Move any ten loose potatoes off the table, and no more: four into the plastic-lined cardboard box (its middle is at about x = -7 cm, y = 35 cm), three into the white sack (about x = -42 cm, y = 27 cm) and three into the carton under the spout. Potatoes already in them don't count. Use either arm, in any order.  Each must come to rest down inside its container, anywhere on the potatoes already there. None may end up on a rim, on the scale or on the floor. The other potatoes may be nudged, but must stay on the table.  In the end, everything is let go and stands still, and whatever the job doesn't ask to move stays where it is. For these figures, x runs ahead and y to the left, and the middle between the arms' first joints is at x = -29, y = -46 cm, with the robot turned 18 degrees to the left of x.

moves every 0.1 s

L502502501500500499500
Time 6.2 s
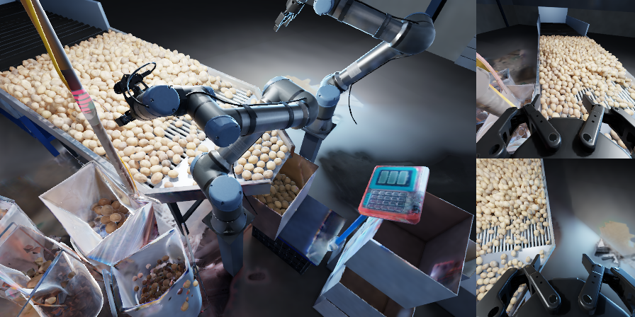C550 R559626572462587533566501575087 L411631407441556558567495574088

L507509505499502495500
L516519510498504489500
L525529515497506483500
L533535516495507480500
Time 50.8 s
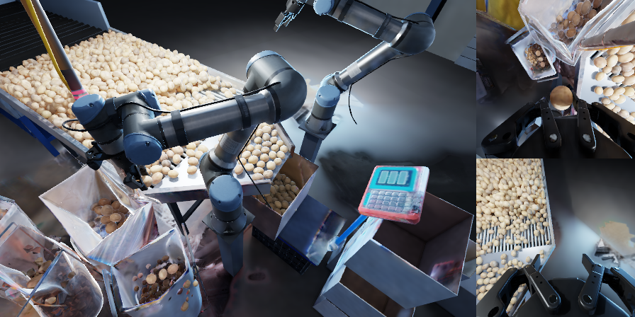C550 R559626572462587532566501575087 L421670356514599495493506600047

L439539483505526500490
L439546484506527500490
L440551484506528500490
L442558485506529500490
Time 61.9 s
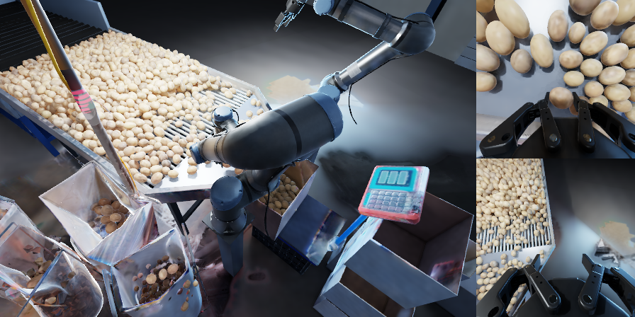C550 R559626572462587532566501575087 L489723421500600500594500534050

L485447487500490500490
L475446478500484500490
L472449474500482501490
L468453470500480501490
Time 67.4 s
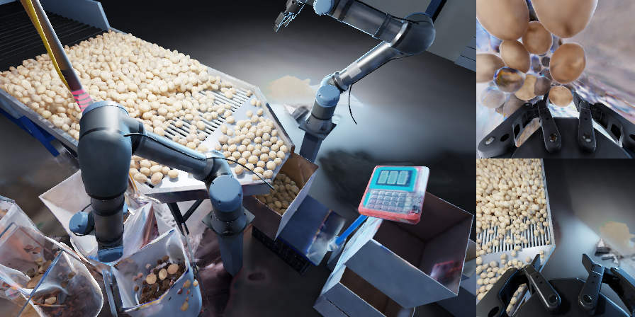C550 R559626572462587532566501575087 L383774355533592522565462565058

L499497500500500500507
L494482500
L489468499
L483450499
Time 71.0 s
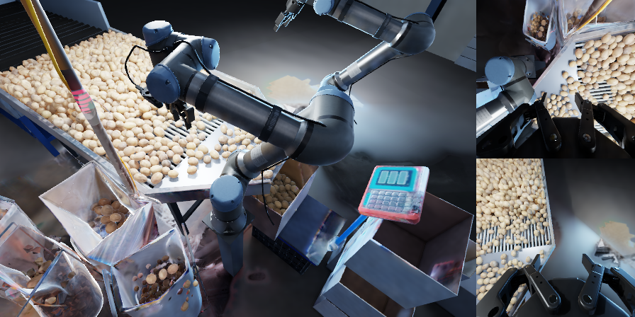C550 R559626572462587532566501575087 L455642404500600500426500567061

L505492509499496501500
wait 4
L500504502
L501515509
L503532519500499500500
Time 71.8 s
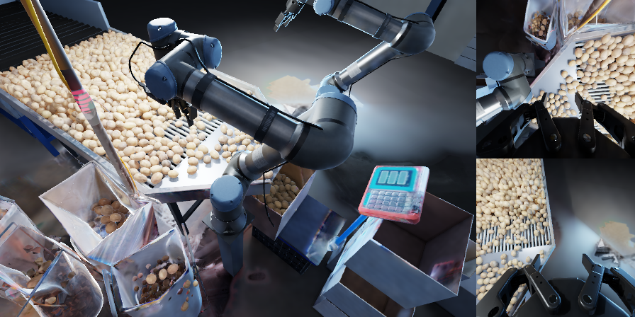C550 R559626572462587532566501575087 L455644407500600500424500565061

L509550528500498500500
L517564534500497500500
L528576537500497500500
L540583535500497500500
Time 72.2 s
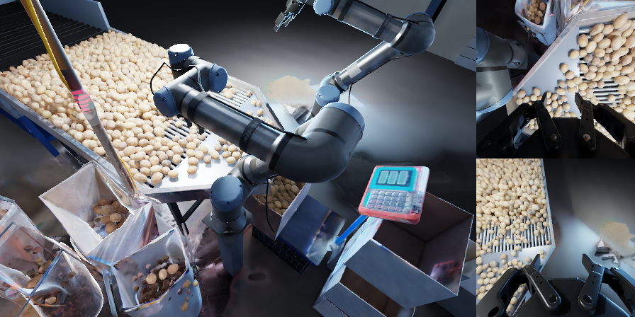C550 R559626572462587532566501575087 L463667419500600500422499562061

L552588529500496500500
L561588519500496499500
L566585507500496499500
L566578495500497500500
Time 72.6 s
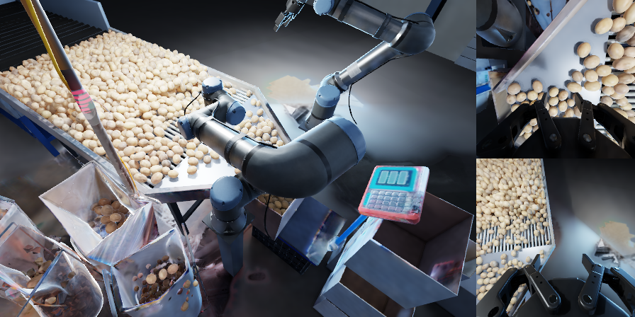C550 R559626572462587532566501575087 L485699425500600500419500558061

L561568486500497500500
L552556481
L539541481499498500500
L525525486
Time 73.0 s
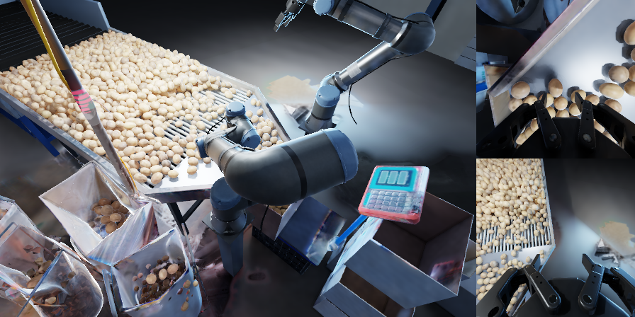C550 R559626572462587532566501575087 L502718419500600500417500556061

L510511493
L503503498
hold
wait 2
L500506499
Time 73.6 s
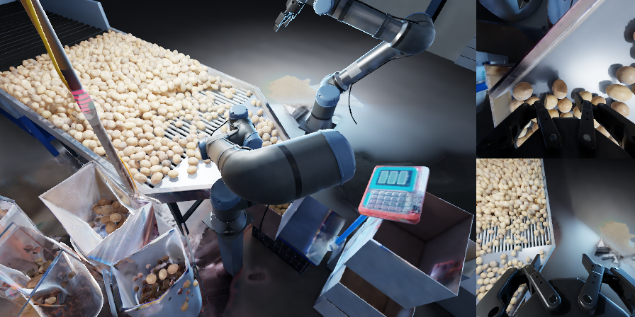C550 R559626572462587532566501575087 L504720418500600500417500556061

L500512500
L500516500
L500516500
L501515499
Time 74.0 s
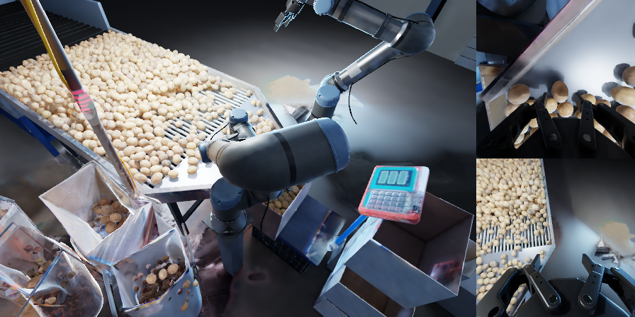C550 R559626572462587532566501575087 L504725418500600500417500556061

L501515499
L500515500
L500516500
L500512500
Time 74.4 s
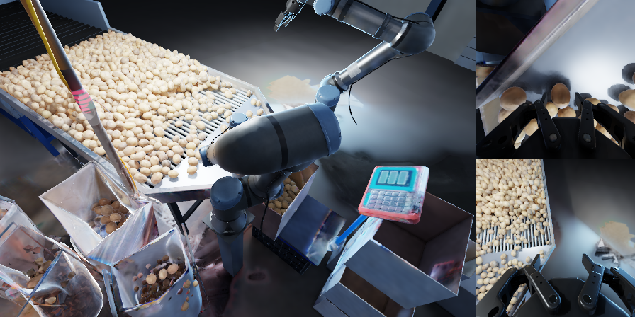C550 R559626572462587532566501575087 L504731418500600500417500556061

L501508499
L500503499
hold
L500500500500500500460
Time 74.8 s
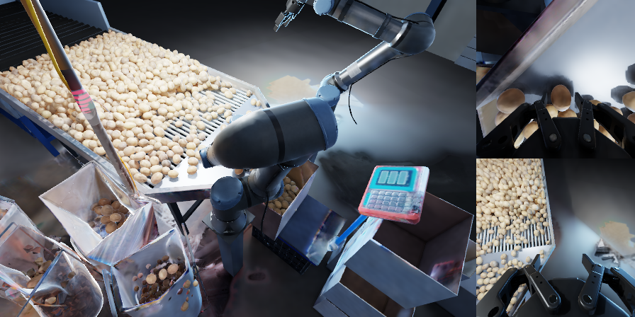C550 R559626572462587532566501575087 L504732418500600500417500556061

L501499500500500500460
L500498500501500500460
L500498500501500500460
L500498500500500500460
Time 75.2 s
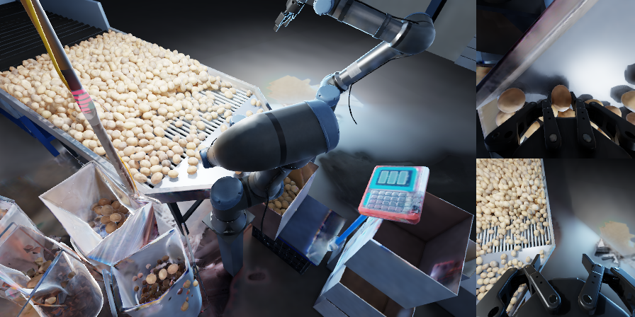C550 R559626572462587532566501575087 L504731418500600500417500556041

L500498500500500500460
L500484501500500500460
L499470501
L491455497500502500490
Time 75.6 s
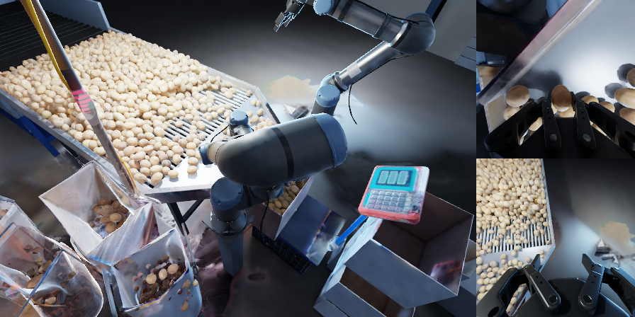C550 R559626572462587532566501575087 L504725417500600500417500556041

L482450492500503501490
L469451486500505501490
L463455483500506502490
L457460480499507502490
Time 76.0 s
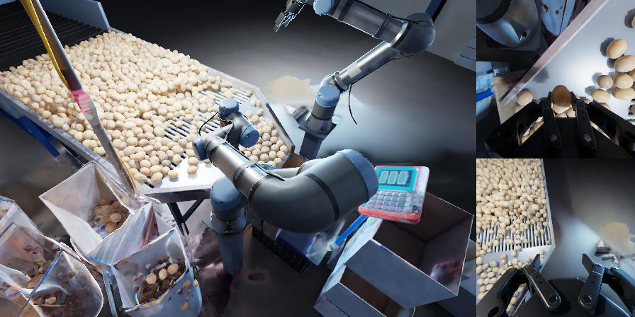C550 R559626572462587532566501575087 L493708412499600499421499561041

L457461480499507502490
L456462479499507502490
L456462479499508502490
L456462479499508502490
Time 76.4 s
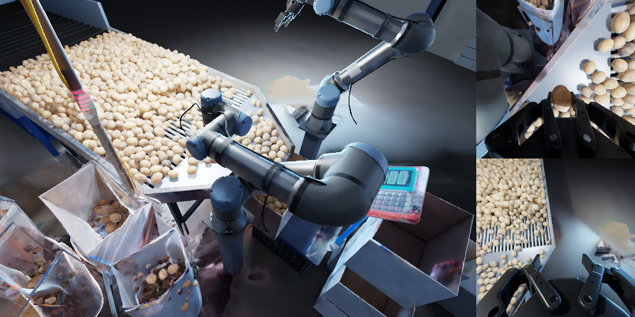C550 R559626572462587532566501575087 L477694405496600498427499569041

L456463479499508501490
L456463478499507502490
L456462477499507502490
L458461475499507502490
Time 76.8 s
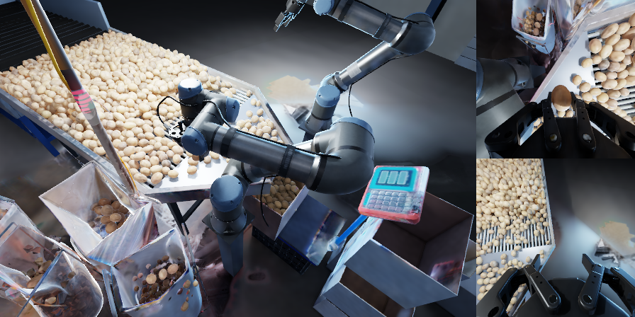C550 R559626572462587532566501575087 L460680397494600497434498575041

L460461474499508501490
L463462471498508501490
L464462469498508502490
L467461465498507502490
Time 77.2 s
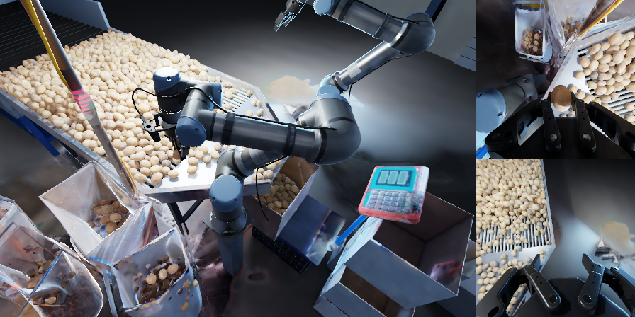C550 R559626572462587532566501575087 L446666386492600496442499582041

L470461464499508502490
L474461461499508501490
L476461460498508501490
L480465462498507501490
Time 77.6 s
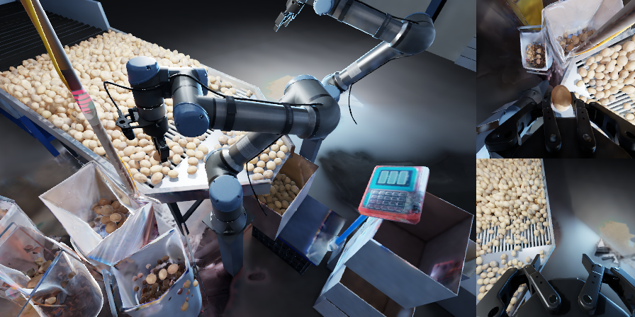C550 R559626572462587532566501575087 L437652372489599495451499587041

L483469465499506501490
L491483479500503501490
L496492491
hold
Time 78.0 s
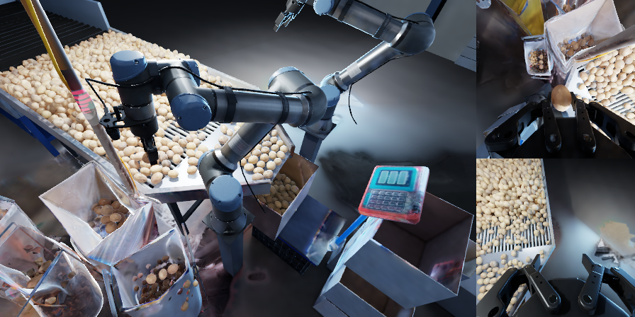C550 R559626572462587532566501575087 L433646365488599495454499589041

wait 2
L497501499500501499490
L488504495499504499490
L475509489499508497490
L462516484500511496490
L452526480500515494490
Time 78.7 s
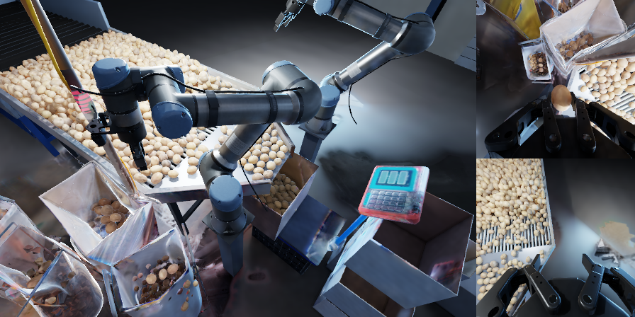C550 R559626572462587532566501575087 L423650362492600495463502593041

L443534476500518494490
L437546474500521493490
L434558473501523492490
L435570474502525492490
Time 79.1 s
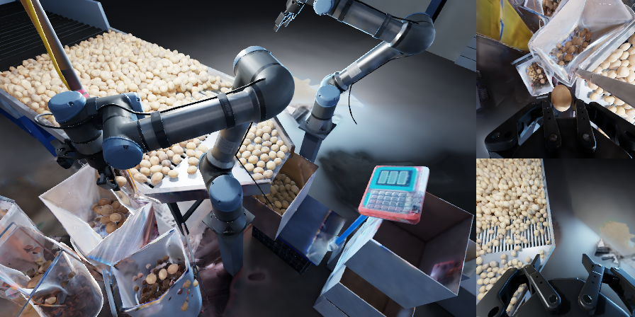C550 R559626572462587532566501575087 L400667352499600497490503599041

L438582475503526491490
L443592478503527491490
L451601482503527491490
L461606486504527492490
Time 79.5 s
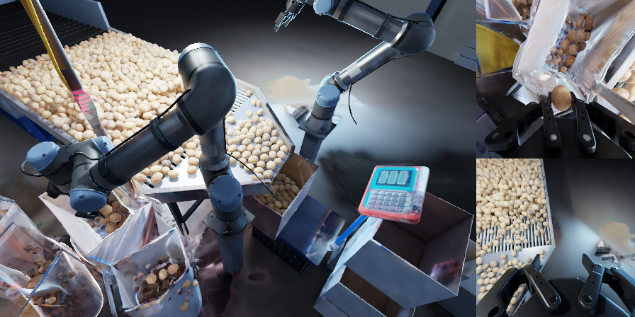C550 R559626572462587532566501575087 L379701345509600499524499597041

L471610490505527492490
L481610494505526492490
L492606498505525492490
L501599501505522493490
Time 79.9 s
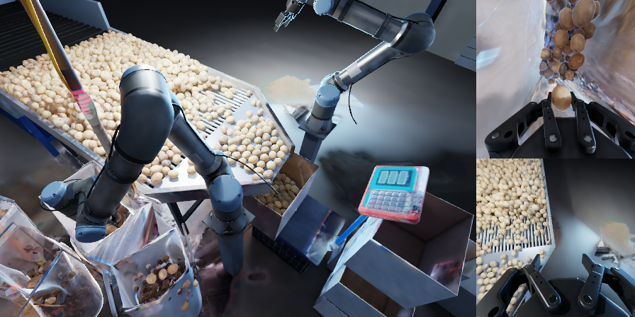C550 R559626572462587532566501575087 L372740343519598500554490584041

L507590503506520494490
L511578505505517495490
L513563506504514496490
L512546505503510497490
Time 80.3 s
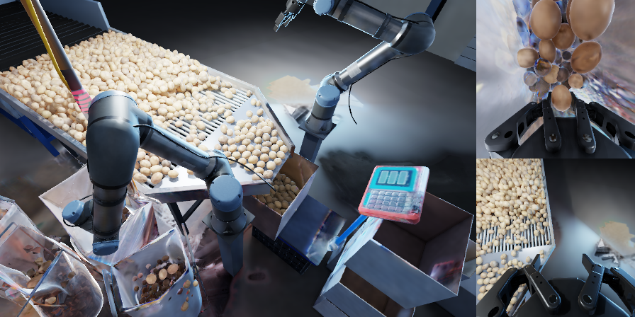C550 R559626572462587532566501575087 L376767344525597501569482570041

L508528503502506498490
L504513501501503499490
L501504500
hold
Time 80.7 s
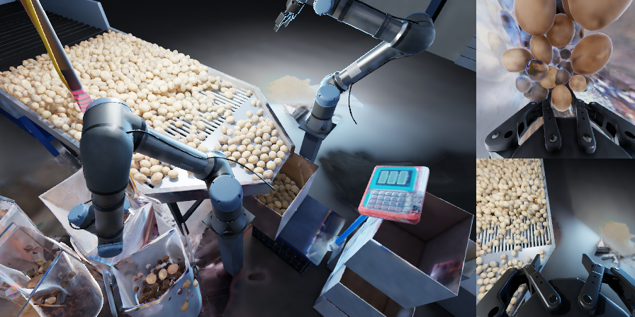C550 R559626572462587532566501575087 L377772345526597501571480567041

hold
hold
L501500500500500500514
L501499500500500500511
L501498500500500500511
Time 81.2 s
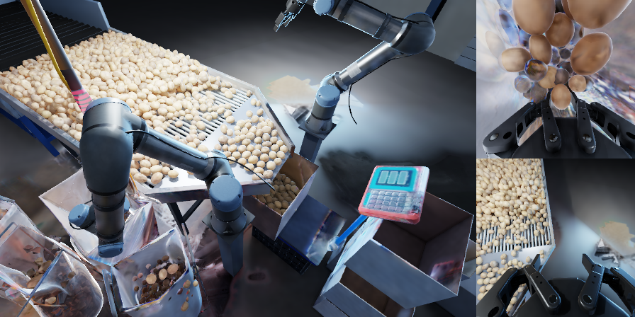C550 R559626572462587532566501575087 L377772345526597501571480567049

L499497500500500500507
L498482502
L496468503
L493449504
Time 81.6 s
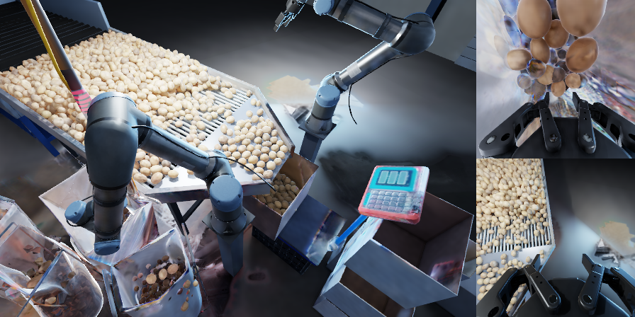C550 R559626572462587532566501575087 L377765346526596502571479567052

L493442505
L493435506
L493435506
L495435505
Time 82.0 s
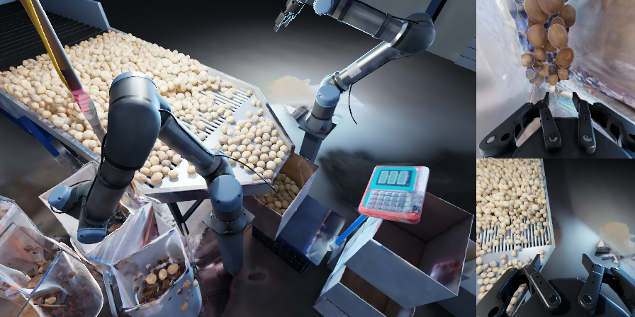C550 R559626572462587532566501575087 L375743348526596502571479567052

L497436504500498501500
L505437501499495501511
L512437498498493502511
L524441493497490503511
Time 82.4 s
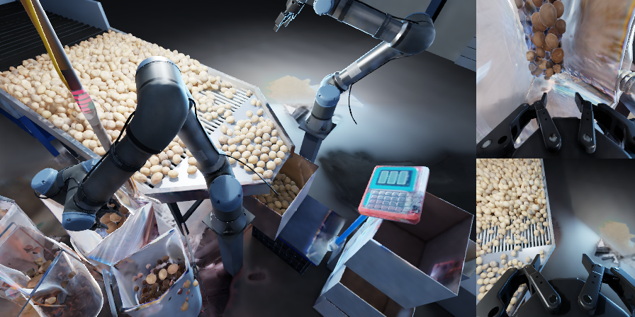C550 R559626572462587532566501575087 L378720348525597502567481572062

L531446490496487503500
L541454487496484503500
L545458486496482504500
L548461488496481505500
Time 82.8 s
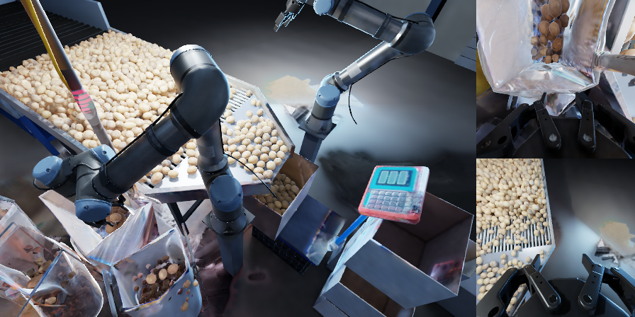C550 R559626572462587532566501575087 L392703343520598502552488584063

L548462491496480505500
L547462499496480504500
L546462504496480504500
L542462514496480504500
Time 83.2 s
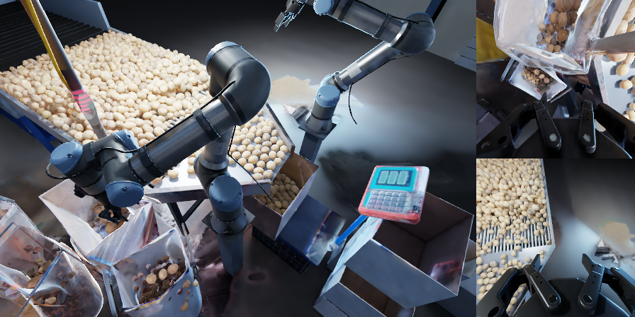C550 R559626572462587532566501575087 L410689343515599501530495595063

L540462519497480505500
L538462528497480505500
L537462532498480505500
L533463539498480505500
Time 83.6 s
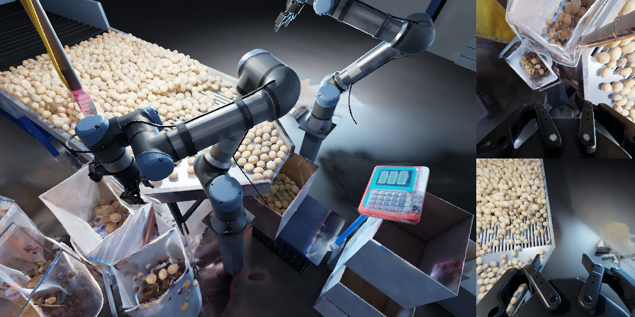C550 R559626572462587532566501575087 L424675352509600501504499600063

L530463541498480505500
L529463543498481505500
L530463542499481504500
L527466539499483504500
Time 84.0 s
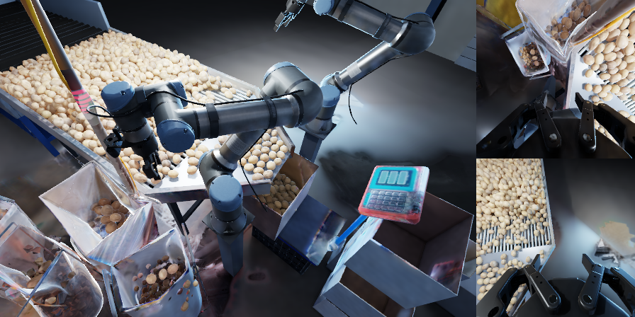C550 R559626572462587532566501575087 L435662368503600500480500598063

L524470535500484504500
L514483521500491503500
L506492509500496501500
hold
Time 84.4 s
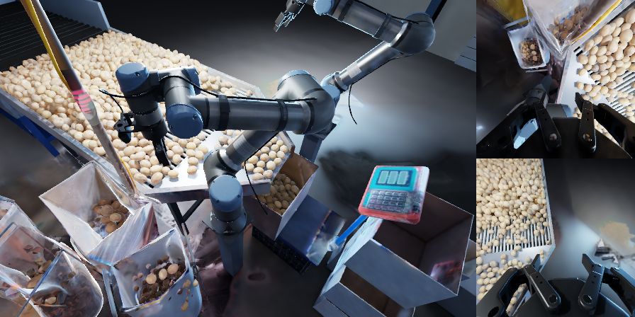C550 R559626572462587532566501575087 L440656375500600500470500595063

hold
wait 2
L499501501500501501500
L498504505500504500500
L497509512500508500500
